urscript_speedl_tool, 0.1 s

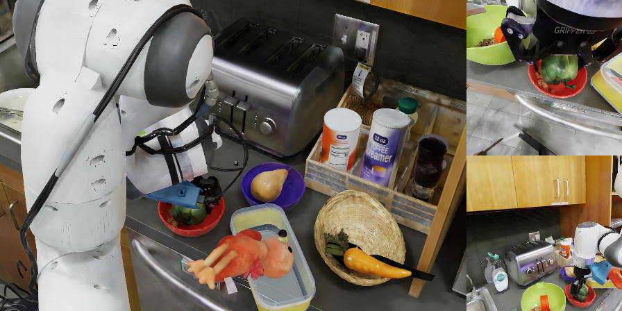R -92 939 865, 10 99 12, 94 -5 -33, 87. Camera 978, 0 68 74, 100 0 0

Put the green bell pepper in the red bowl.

speedl(in_tool([-0.005, 0.005, -0.064, 0.00, 0.00, 0.00]), a=5)
rq_move(0)
